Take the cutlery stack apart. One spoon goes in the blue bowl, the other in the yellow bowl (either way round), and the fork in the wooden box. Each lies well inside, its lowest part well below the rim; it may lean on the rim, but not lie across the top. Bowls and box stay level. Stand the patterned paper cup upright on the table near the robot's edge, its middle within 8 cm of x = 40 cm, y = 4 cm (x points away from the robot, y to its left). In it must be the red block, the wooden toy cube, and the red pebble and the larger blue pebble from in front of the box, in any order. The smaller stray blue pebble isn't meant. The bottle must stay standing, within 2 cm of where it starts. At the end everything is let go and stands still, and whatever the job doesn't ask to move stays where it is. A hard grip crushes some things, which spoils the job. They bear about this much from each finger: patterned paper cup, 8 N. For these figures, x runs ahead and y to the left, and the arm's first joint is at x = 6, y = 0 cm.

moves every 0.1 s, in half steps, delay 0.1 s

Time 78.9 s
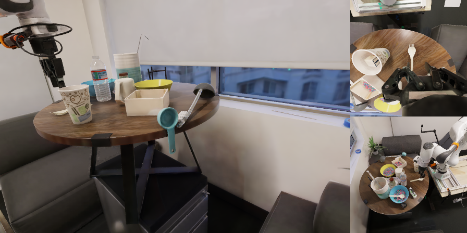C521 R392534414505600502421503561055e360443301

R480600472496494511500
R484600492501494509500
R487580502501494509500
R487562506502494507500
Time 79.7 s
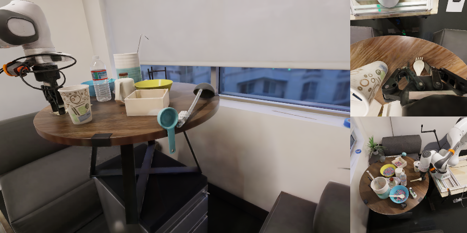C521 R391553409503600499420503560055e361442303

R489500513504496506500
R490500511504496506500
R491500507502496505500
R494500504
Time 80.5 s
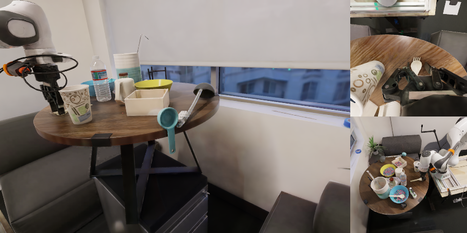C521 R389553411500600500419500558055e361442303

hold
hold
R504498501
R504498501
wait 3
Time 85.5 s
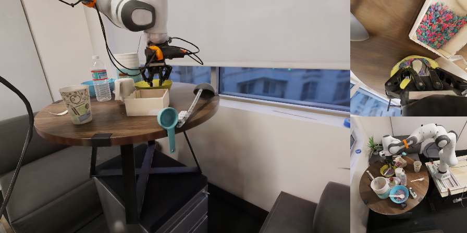C521 R478544445489597520409498460036e396454356

R505502508
R504498506
R504498508
R504498508
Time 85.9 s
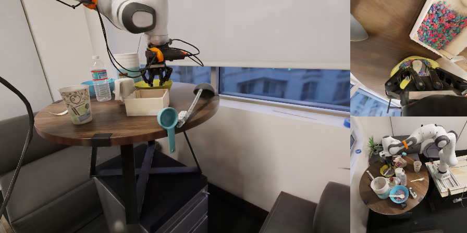C521 R478544446489597520409498459036e396454356

R502500505
hold
hold
hold
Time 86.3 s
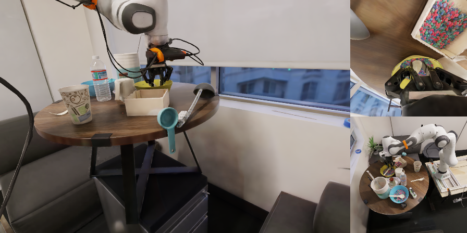C521 R479544447490597522409500459036e396454356

hold
hold
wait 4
R498498499500500500514
R498498499500500500513
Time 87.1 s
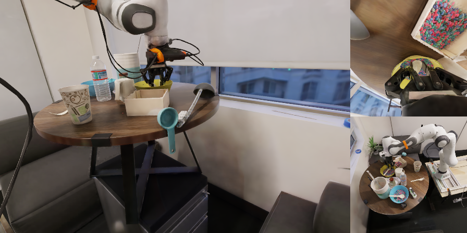C521 R479545446490597522409500459036e396454356

R498498499500500500513
R500498500500500500507
hold
hold
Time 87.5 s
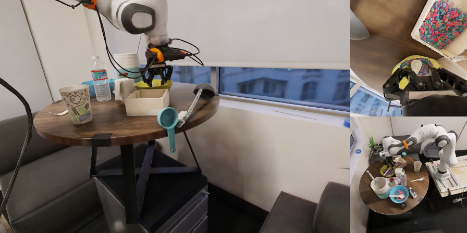C521 R478544446490597522409500459049e396454356

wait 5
R500480500
R500462500
R498428499498504499500
R497404497496510501500
R458396487490522503500
R421400478486532503500
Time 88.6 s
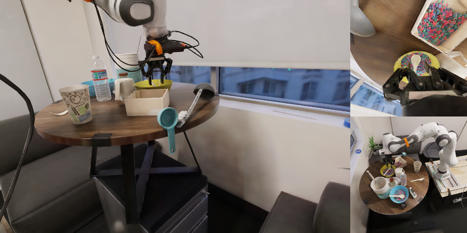C521 R478533447491597524408501462049e393451352

R377418470482544502481
R345432465480554501481
R325454454480556503484
R319468443480558503494
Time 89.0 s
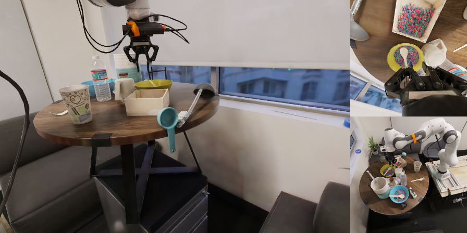C521 R460521447495598520401498483030e386446343

R321490429480558501500
R327508420480558501500
R335530415483558500500
R342546413483558500500
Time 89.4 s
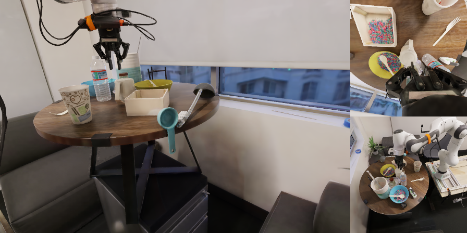C521 R432520440496599513401495510031e377441328

R354562411484558498500
R361574414484558496500
R372582418485560495500
R377584422487562495500
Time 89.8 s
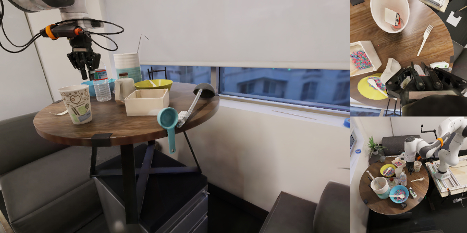C521 R409530429497600505407495536031e370440316

R408584437489550494500
R435580451494536494500
R468582471498524495500
R489586483499518496500
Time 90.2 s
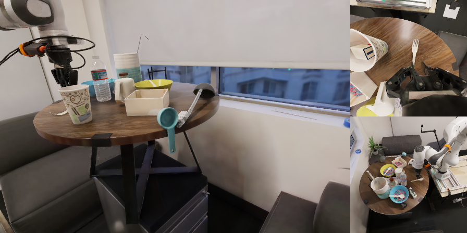C521 R395542421499600501415499553031e367441311

R500574494499512497500
R504562499499510497500
R505538504499508497500
R505522508496506499500
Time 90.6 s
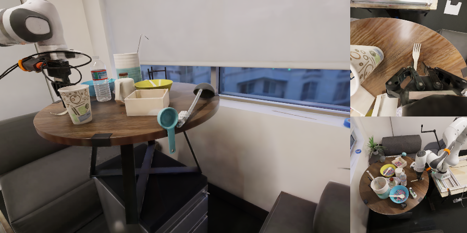C521 R395552419499600501417499555031e367441311

R505510508496506499500
R507504511499506497500
R507502511499506497500
R507502509499506497500
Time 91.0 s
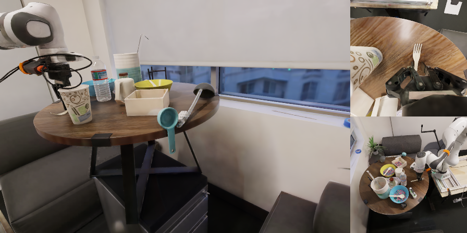C521 R395553419499600501417499556031e367440312

R505504508
R505502508
R504500508
R502498505
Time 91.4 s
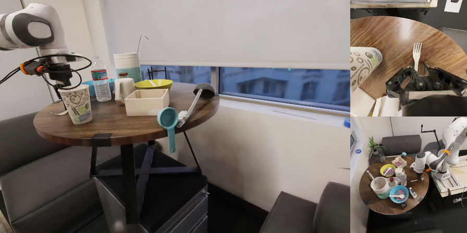C521 R395554420500600501418500558031e367440313

hold
hold
hold
hold
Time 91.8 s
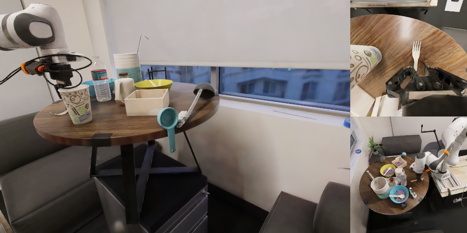C521 R395553420501600501418500558031e367440314

hold
hold
hold
hold
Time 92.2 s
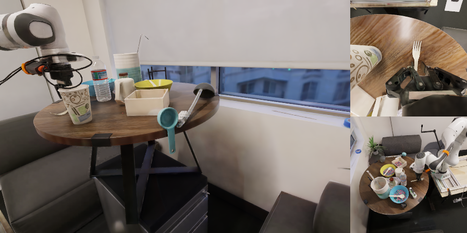C521 R396553420500600501418500558031e368440314

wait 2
R499500497497500501470
R499500497497500501470
R499500497497500501473
R499500497499500502482
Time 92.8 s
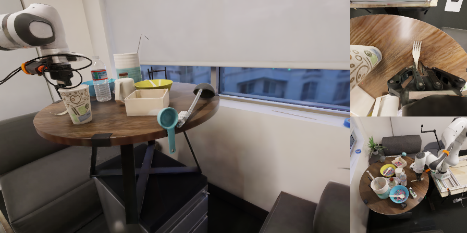C521 R396553420500600500418500558011e368440314

R501498498500500500490
R500498500500500500490
R500498500500500500490
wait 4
R500482500
R500464500
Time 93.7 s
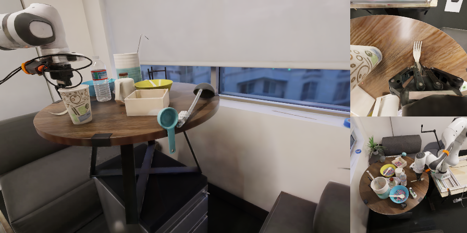C521 R396553420500600500418500558010e367440314

R500422500503500499490
R500388500508500496490
R516360497511500493490
R530348494512500491490
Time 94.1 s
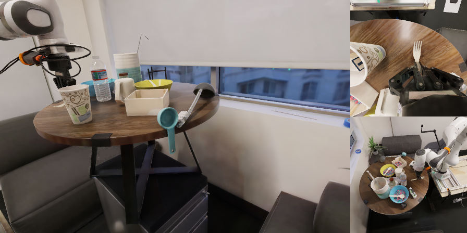C521 R396543421501600501418500558010e367441310

R570358489517500487490
R606374489521500484490
R639400486523498483490
R656420486523496483490
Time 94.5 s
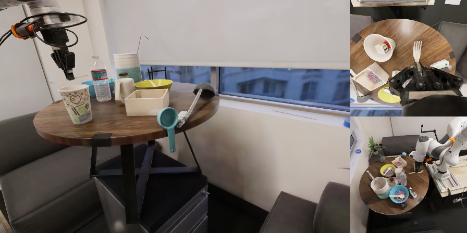C521 R408520420508599511419500559010e364442301

R665438490526496482490
R671450498526496480490
R673470503527496478490
R674484506526496480490
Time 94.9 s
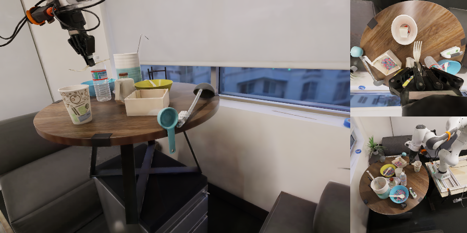C521 R430511418514597521419499559010e364443298

R676508508525496479490
R679528511522496480490
R676550513523496478490
R673568516523496478490
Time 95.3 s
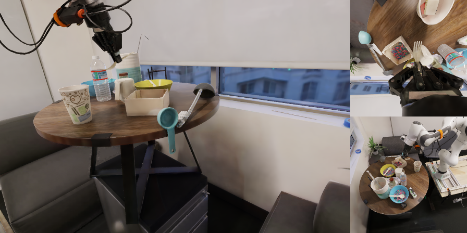C521 R458511416524591535419499559010e369442302

R641586515521496482490
R610600514518496485490
R564608517513496488490
R532610518512496490490
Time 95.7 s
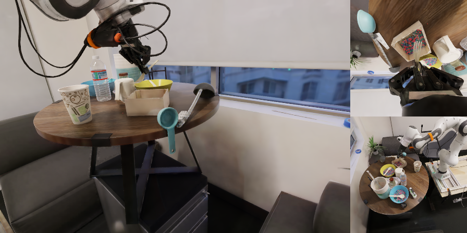C521 R477524416529586542419499558010e375441311

R512604515510498491490
R505598510507498492490
R504578506505498493490
R508562503505498493490
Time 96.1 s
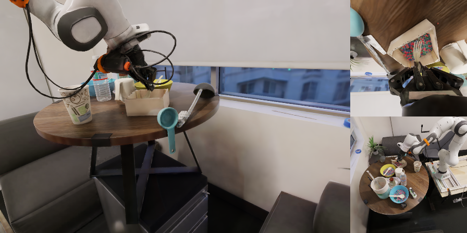C521 R477539418530585544418499558010e380441317

R508538501505500493490
R509520499505500493490
R509508499505500493490
R507504498505500493490
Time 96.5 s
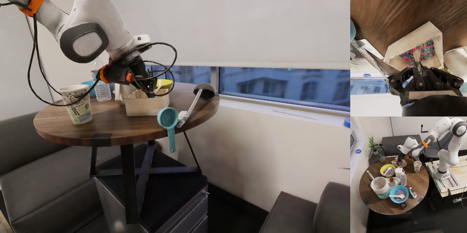C521 R477544419530584545418499557010e381441321

R507502498504500495490
R507504498502500494490
R505504498
R503504497
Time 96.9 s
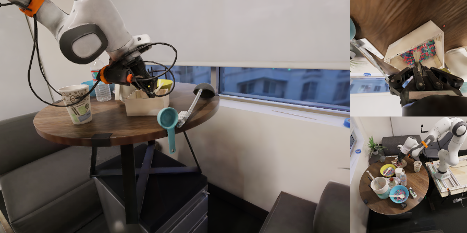C521 R478544418531583545418499557010e381441321

hold
hold
hold
hold
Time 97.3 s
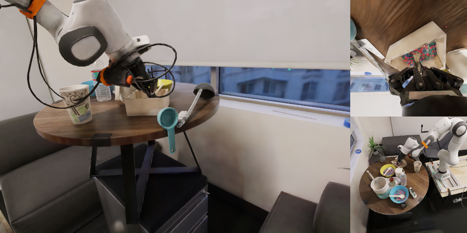C521 R478544418532583546418500557010e381441321

hold
R501498503500500500516
R501498503500500500516
R501498503500500500516
R501498503500500500507
